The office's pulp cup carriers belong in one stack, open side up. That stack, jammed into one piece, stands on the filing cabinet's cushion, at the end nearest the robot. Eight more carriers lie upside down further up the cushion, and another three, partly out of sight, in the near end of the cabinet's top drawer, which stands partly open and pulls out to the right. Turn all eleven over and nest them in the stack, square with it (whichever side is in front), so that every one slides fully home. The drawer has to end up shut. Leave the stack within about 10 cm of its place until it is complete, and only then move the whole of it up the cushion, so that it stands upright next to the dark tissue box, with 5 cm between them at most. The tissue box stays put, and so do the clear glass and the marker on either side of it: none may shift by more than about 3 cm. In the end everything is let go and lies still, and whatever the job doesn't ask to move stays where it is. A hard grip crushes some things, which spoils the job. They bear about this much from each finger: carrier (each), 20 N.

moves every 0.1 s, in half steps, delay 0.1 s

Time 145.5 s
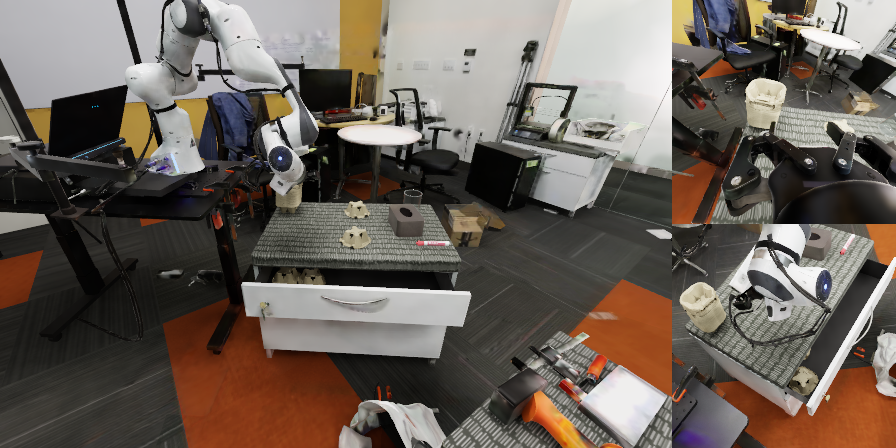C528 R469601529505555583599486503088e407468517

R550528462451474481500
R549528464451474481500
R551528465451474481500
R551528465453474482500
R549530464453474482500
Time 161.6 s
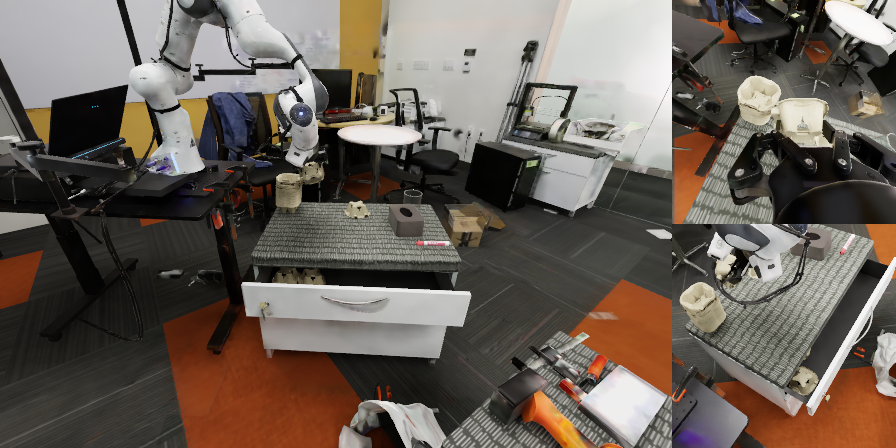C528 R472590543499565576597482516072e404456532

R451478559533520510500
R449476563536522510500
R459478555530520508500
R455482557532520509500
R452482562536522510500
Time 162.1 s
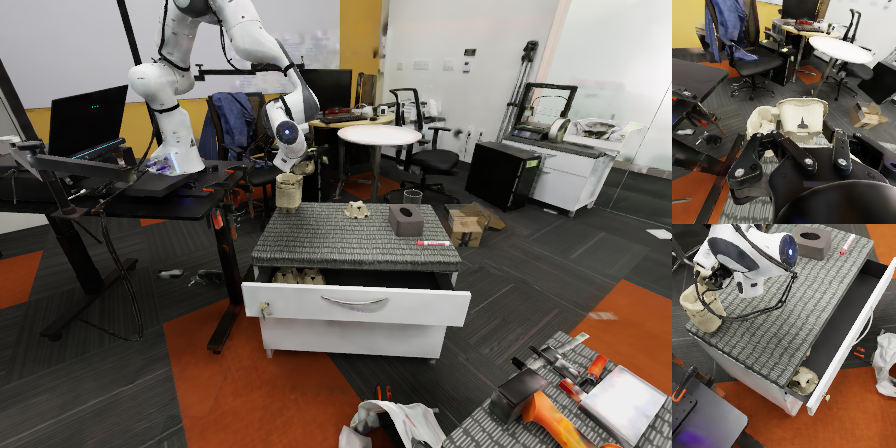C528 R462587553500548588599489506072e403456529

R460486553530520508500
R456496555532522509500
R454504559536522510500
R463508550531520507500
R470524543534522509500
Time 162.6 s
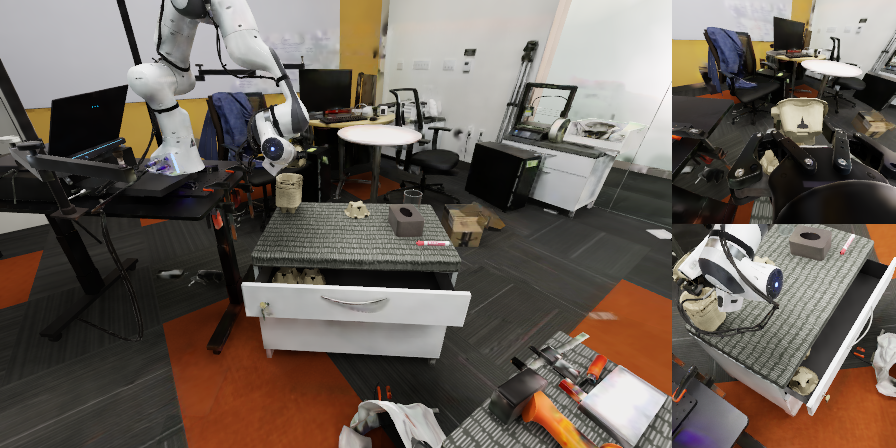C528 R452584565504528596600499496072e403458526

R477534535538524511500
R489548523530520508500
R498562511518516501500
R511558502508512498500
R520550498503510495500
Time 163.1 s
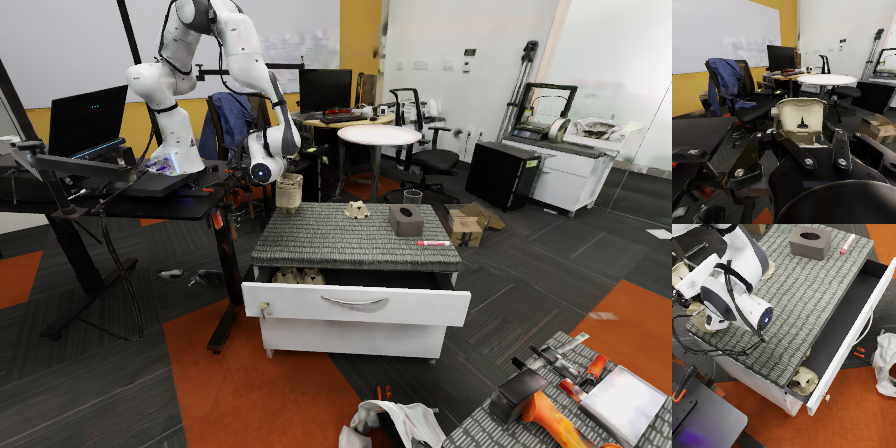C528 R447590570509513599599507490072e408466522

R523536497500510496500
R521528496500508496500
R519522495500508496500
R516520496500508496500
R516518496500508496517
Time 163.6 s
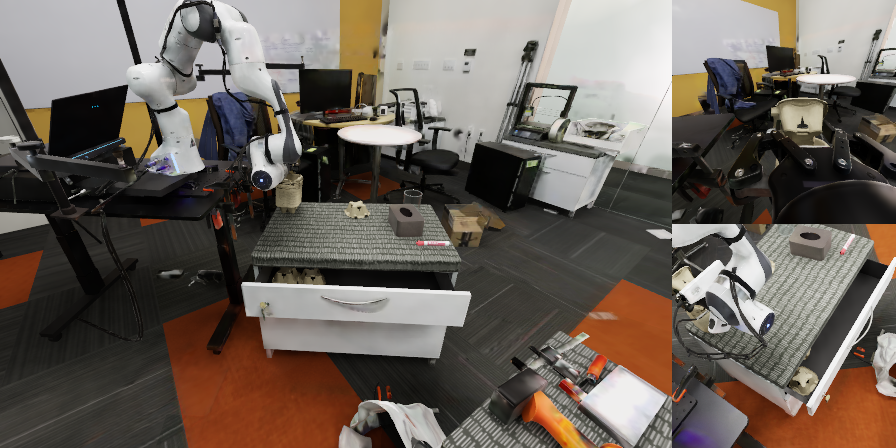C528 R448593570509512599599507490072e410470520

R514518496500508496517
R514516496500508496514
R514516496499510495505
R511514497500508496500
R506512497499506497500
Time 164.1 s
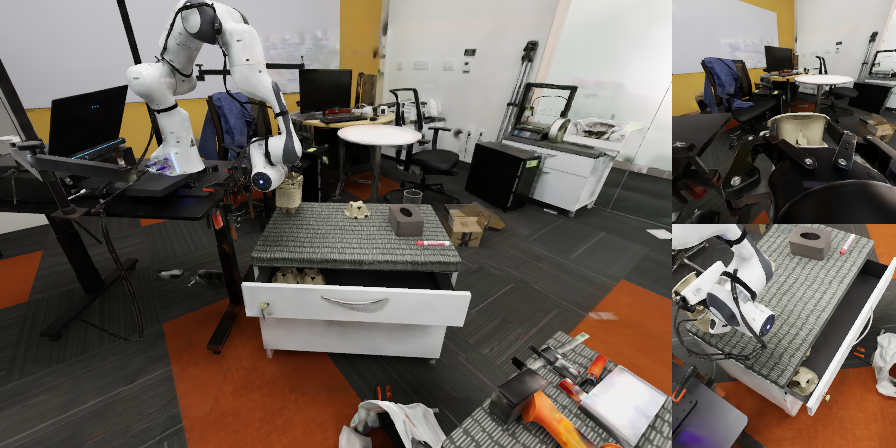C528 R449594570512511599599506487088e411471520

R504508498
R503504499
hold
hold
hold
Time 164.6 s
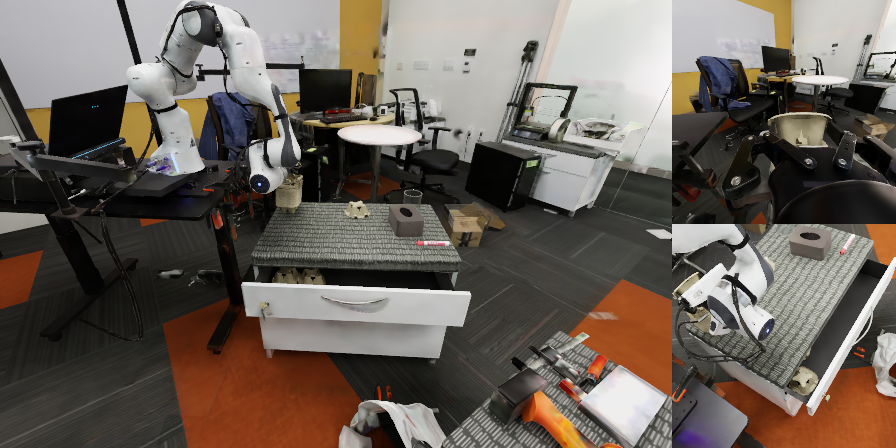C528 R449595569514511598599505486088e411473519

R497516489
R496534479
R494548466
R491558460
R489548463
R487536471
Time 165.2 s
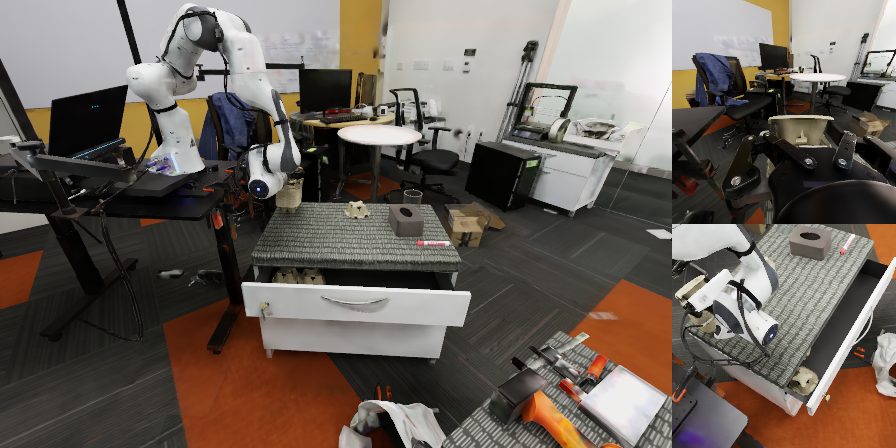C528 R450602565516512598598505483088e412477517

R483520474500492500500
R484508472500492500500
R481500461502492501500
R478498450502492501500
R477496433502492501500
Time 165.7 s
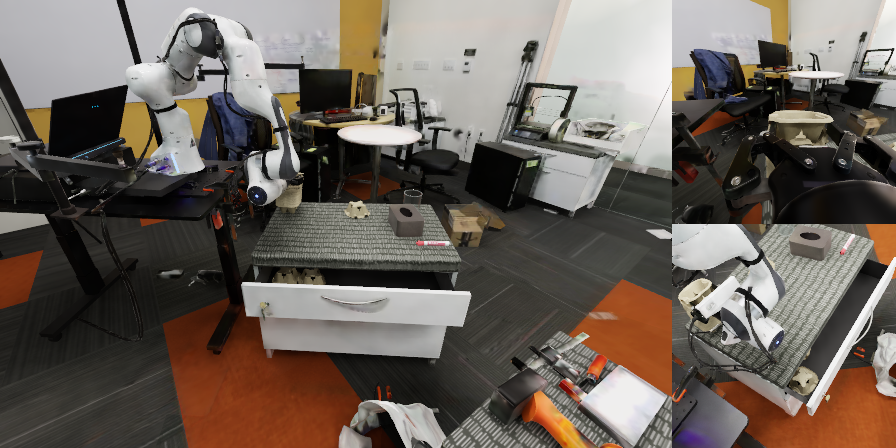C528 R450605560516513598598504483088e413480514

R477494424503494502500
R487484420503494502500
R493478426502494504500
R495476441504492505500
R508458447503492506500
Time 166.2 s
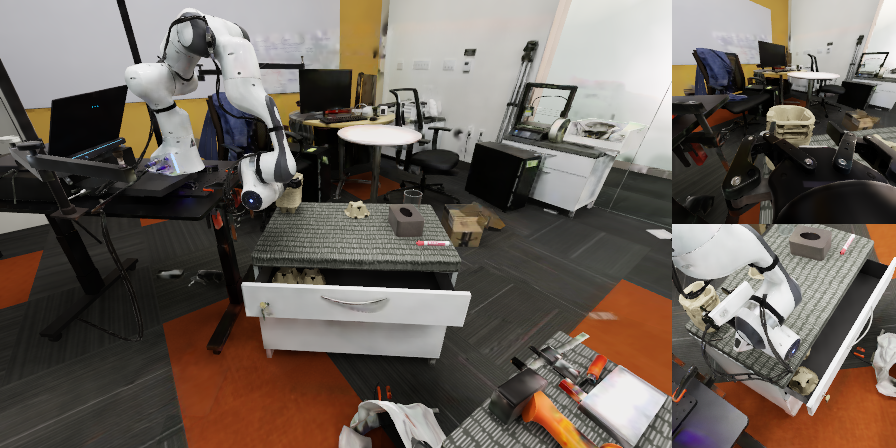C528 R450603547518513598598502482088e411481510

R520442447503492506500
R514450460502492508500
R502460473500492507500
R489474487500492507500
R482482494502492508500
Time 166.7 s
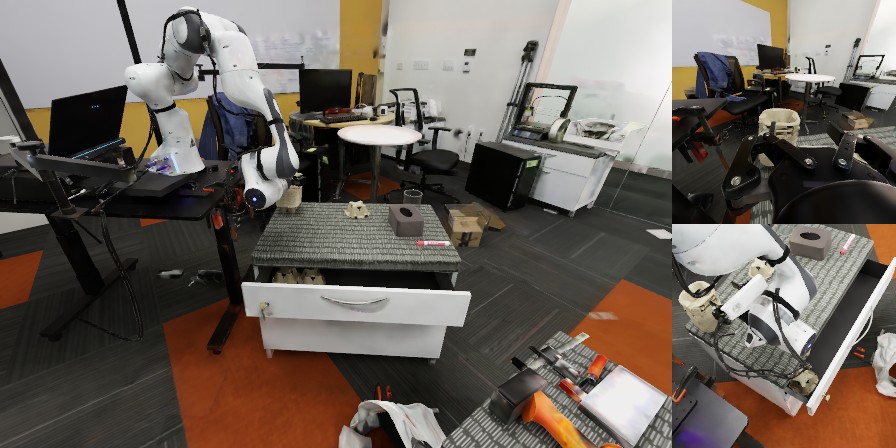C528 R455597540517513598598502482088e409480509

R479484497502492508500
R479486497503492506500
R486488496501494505500
R493490496
R497492498
